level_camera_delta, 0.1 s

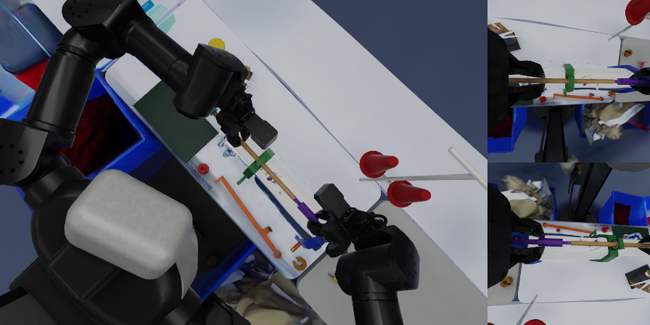R 201 857 -104, -26 97 2, 72 18 67, 23. L -8 853 122, 10 95 -30, -73 -13 -67, 14. Camera 1104, 0 100 7, 100 0 0

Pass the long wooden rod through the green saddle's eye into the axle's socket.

R500500500500500500477 L503500496500500500486
